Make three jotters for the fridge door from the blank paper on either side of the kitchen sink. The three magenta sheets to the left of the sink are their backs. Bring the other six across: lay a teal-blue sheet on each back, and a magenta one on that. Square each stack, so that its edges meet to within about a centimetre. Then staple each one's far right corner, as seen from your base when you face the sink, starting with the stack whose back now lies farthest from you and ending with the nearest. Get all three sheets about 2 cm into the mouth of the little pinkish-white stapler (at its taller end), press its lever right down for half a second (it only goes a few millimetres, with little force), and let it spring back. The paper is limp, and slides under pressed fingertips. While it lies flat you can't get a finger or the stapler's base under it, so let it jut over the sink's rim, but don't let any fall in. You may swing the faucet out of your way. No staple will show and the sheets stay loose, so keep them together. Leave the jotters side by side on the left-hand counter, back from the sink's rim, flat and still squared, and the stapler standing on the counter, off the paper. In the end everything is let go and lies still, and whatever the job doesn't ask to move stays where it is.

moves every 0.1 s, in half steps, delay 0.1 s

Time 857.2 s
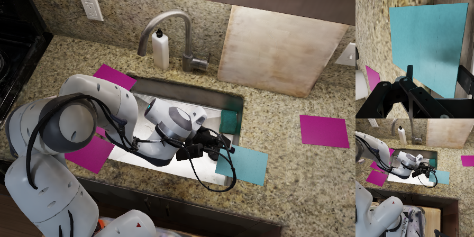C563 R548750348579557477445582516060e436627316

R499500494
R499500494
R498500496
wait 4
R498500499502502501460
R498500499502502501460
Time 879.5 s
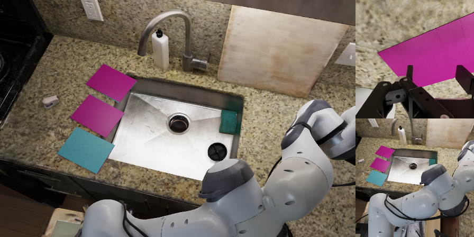C563 R642741364520594529416501554060e534653280

R497530508
R500514507
R502500504
R503494499
R502492497
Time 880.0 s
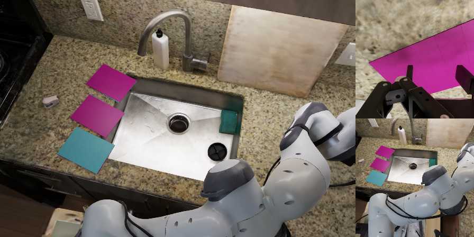C563 R642746366518594529416499554060e535657281

R499496494
R497500493
R496500495
R496500495
R496500495
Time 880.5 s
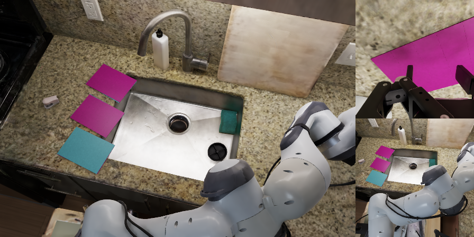C563 R642746366519594529415500553060e535657281

R496500495
R496500495
R495500497
R494500498
R494500498
R494498498
R494498498
R495498497
R497498498
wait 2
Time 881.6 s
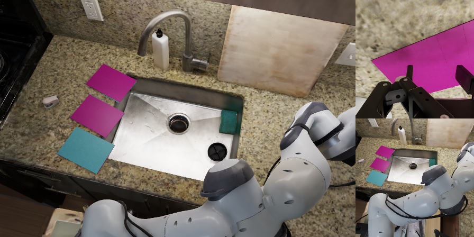C563 R642746365519594529415500553060e535656281

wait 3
R501516506
R502536511
R504544512
R505548515
R509546515
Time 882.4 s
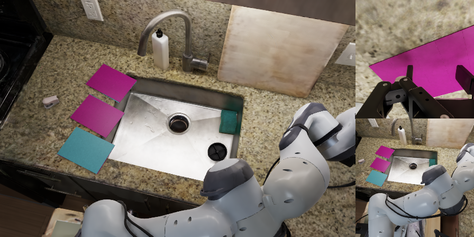C563 R641749365517595527415500553060e535657281

R515542517
R520532517505504496500
R523526517505504496500
R494528517501504498500
R468530517500504500500
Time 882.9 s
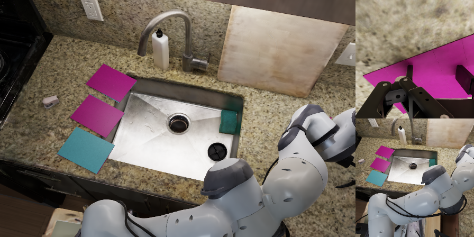C563 R640752365517595527415500553060e535658282

R440530516496504502500
R416530513492502505500
R399530507490502505500
R391530500489500507500
R387528495489500507500
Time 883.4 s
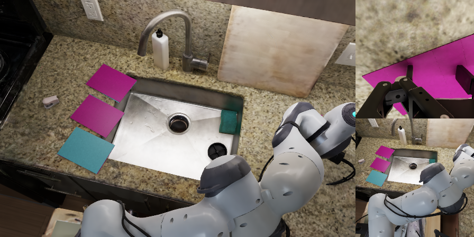C563 R632752368515595525416499554060e533652282

R386524489486500508500
R384524488486502508500
R385524491487502506500
R387524492487500506500
R387524495488500504500
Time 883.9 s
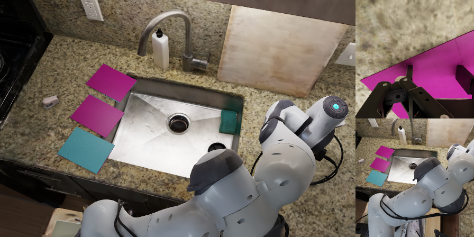C563 R615752367511598519416499554060e528641281

R389524496488500504500
R390522499488500504500
R388524500488500504500
R389524503488498504500
R389526503488498504500
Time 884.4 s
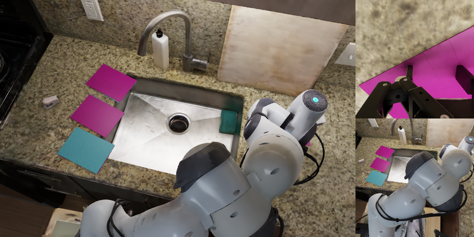C563 R599752366507599513416499555060e522632282

R389522503490498505500
R388524505490498505500
R385522506489498507500
R389524508489498507500
R396524507491498506500
